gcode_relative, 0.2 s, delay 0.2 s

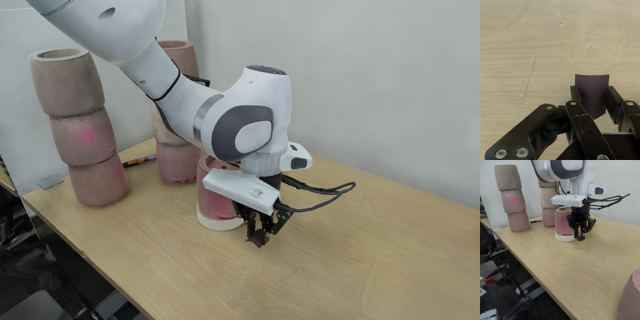R 484 -117 77, -6 -2 -100, -1 100 -2, 32. Camera 76 -368 556, 69 50 -52, 59 -81 0

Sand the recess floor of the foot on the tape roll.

G91 G1 X-0.6 Y-0.2 Z-11.0 A0.1 B0.5 C0.0 S0.0
